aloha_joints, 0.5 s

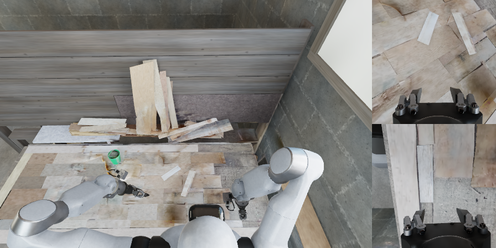R joints 81 75 -143 132 80 -26 -17, 264 -260 79, -2 -18 -98, 100 2 -3, 66. L joints -97 -24 164 -110 -95 22 26, 373 297 91, 20 -50 -84, -54 -77 33, 59. Camera -97 48 1228, 67 0 -74, 0 -100 0
[-1.697, -0.424, 2.865, -1.928, -1.652, 0.391, 0.451, 0.66, 1.408, 1.305, -2.489, 2.311, 1.388, -0.453, -0.292, 0.73]

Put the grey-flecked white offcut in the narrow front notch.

[-1.697, -0.424, 2.865, -1.928, -1.652, 0.391, 0.451, 0.67, 1.427, 1.303, -2.500, 2.303, 1.371, -0.443, -0.311, 0.75]
